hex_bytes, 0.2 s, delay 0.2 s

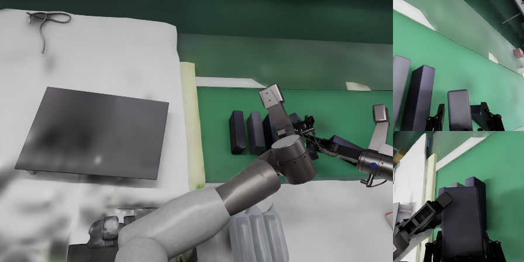R 394 587 341, -60 56 57, 71 71 5, 60. L 364 573 393, 47 52 72, 70 -71 5, 58. Camera 682, 11 85 51, 99 -13 0

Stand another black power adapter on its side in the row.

800804804800800800B7280A80180080080580A2C4
